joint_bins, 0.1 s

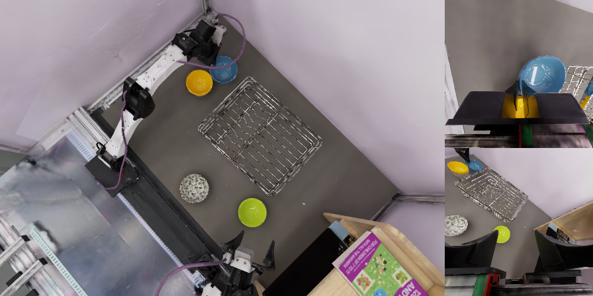R joints 6 36 61 -41 -18 -28, 224 -244 340, 87 41 -27, 49 -79 36, 89. L joints 6 145 140 -53 7 -7, 584 345 83, 53 -7 -85, 15 -97 17, 7. Camera 238 -79 1199, 11 11 -99, 73 -68 0

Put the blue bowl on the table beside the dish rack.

128 128 128 128 128 128 255 128 128 127 129 128 128 0
